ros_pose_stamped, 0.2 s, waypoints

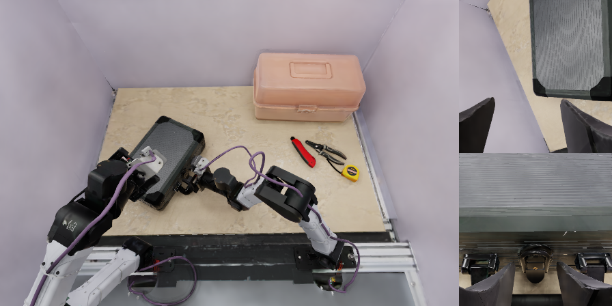R 297 172 50, 47 87 -14, 88 -47 0, 47. L 208 296 290, 83 2 -56, -42 -65 -63, 73. Camera -83 7 925, 47 0 -88, -1 -100 -1
right_pose: {position: {x: 0.2970, y: 0.1722, z: 0.0501}, orientation: {x: -0.647, y: -0.388, z: -0.564, w: 0.336}}
right_gripper: {position: 0.0467}
left_pose: {position: {x: 0.2083, y: 0.2958, z: 0.2903}, orientation: {x: -0.804, y: 0.365, z: -0.424, w: 0.202}}
left_gripper: {position: 0.0728}

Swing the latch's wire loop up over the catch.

right_pose: {position: {x: 0.2961, y: 0.1722, z: 0.0482}, orientation: {x: -0.648, y: -0.391, z: -0.560, w: 0.336}}
right_gripper: {position: 0.0474}
left_pose: {position: {x: 0.2083, y: 0.2959, z: 0.2903}, orientation: {x: -0.803, y: 0.366, z: -0.424, w: 0.203}}
left_gripper: {position: 0.0719}
